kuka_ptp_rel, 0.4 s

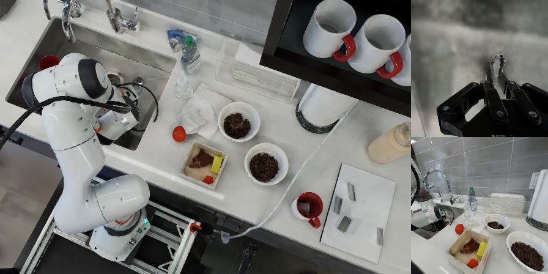R joints 44 52 -15 -135 -26 197 50, 392 236 -159, 16 3 -99, -16 99 0, 16. Camera -8 -307 1401, 27 12 -96, 41 -91 0

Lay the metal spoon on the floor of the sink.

PTP_REL {A1 -0.02, A2 -0.13, A3 0.03, A4 -0.12, A5 0.18, A6 -0.01, A7 -0.23}
GRIP(0.3)
